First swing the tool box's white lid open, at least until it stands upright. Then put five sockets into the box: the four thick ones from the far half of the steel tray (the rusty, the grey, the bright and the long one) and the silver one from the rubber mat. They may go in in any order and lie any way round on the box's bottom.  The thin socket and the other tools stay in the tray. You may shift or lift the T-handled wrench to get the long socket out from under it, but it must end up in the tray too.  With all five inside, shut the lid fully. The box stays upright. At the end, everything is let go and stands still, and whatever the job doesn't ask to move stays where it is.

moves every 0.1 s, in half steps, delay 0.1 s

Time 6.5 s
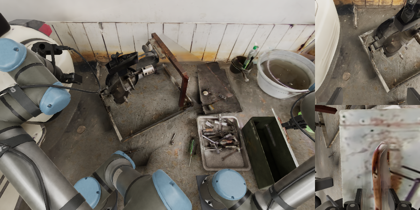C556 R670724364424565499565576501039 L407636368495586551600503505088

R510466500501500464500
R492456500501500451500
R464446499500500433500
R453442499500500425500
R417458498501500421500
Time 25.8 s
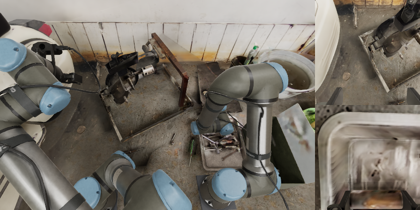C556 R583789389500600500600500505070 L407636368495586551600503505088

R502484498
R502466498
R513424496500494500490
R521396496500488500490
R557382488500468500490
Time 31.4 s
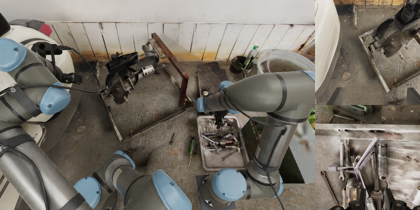C556 R591766385503596471492529595029 L407636368495586551600503505088

R466560508
R492528500
R496512499
hold
hold
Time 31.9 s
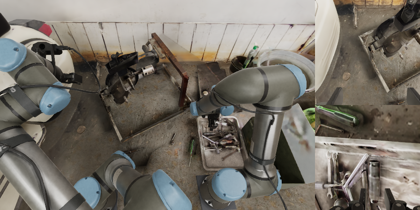C556 R585775386502595469491531595029 L407636368495586551600503505088

hold
R498512498
R498526491
R499552484
R501568476498498500500
R502564478
R501548484
R501522492500500498470
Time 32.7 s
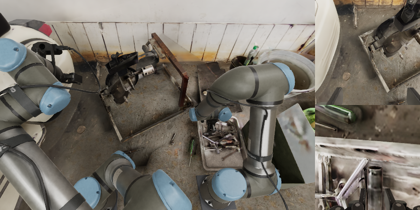C556 R585786383503595469491531595029 L407636368495586551600503505088

R501510494500500498470
R501500496500500500471
R500500498500500500475
R500500498500500500475
R500500498500500500475
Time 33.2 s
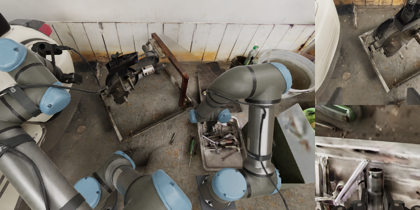C556 R585788382503595469491531595025 L407636368495586551600503505088

hold
hold
R500484500
R498468500
R501426496
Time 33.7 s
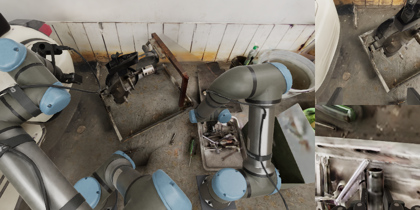C556 R585787382503595469491531595025 L407636368495586551600503505088

R503400493
R533384474506500501490
R561392457508502501490
R593404438512502502490
R600412435512504502490
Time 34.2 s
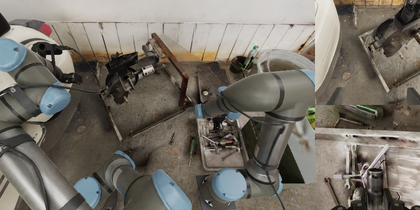C556 R592765376502596472491528596025 L407636368495586551600503505088

R607416429514502503490
R605416430512504502490
R607420429512502502490
R609424429512504502490
R616434426513504505490
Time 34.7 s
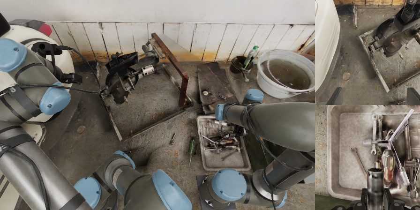C556 R615746361500598481493518598025 L407636368495586551600503505088

R620440427513504505490
R626456428513504505490
R627464430514504503490
R631484429514504503490
R633496432514504503490
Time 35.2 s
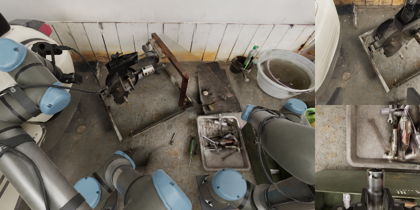C556 R643735344496600492496508600025 L407636368495586551600503505088

R621540440512502502490
R608574447510502502490
R574620463506502501490
R551634477
R526650491
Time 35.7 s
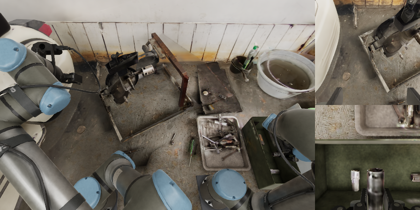C556 R667749332495600500498500600025 L407636368495586551600503505088

R518652491
R511646494
R505636495
R504596501
R500566500
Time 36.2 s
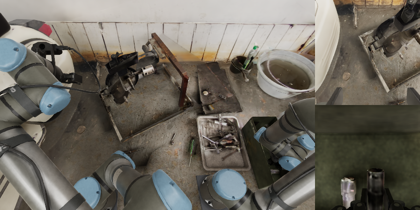C556 R670781331495600500498500600025 L407636368495586551600503505088

R502526502500498500514
R500512500500498500513
R502500502500500500513
R502500500500500500508
hold
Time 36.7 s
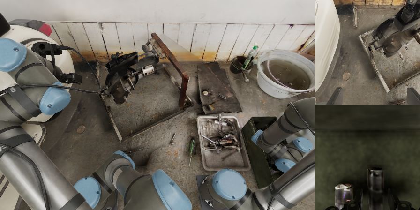C556 R670787331495600500498500600039 L407636368495586551600503505088

hold
hold
hold
hold
R500482500
R500462500
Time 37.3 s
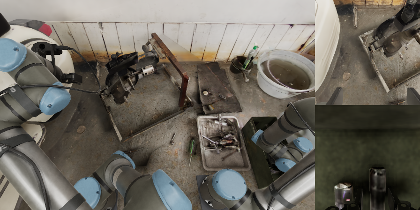C556 R670786331495600500497500600038 L407636368495586551600503505088

R498412502
R494380501
R487348506
R480344506
R464346520502502498494
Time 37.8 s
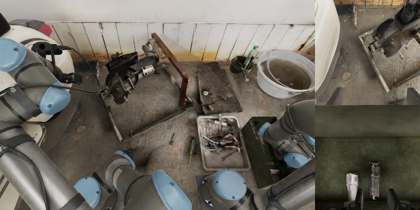C556 R669764331495600499498500600038 L407636368495586551600503505088

R450354529504504499494
R418392558509506498494
R396424576511510498500
R376472595513512496500
R377494601515514497500
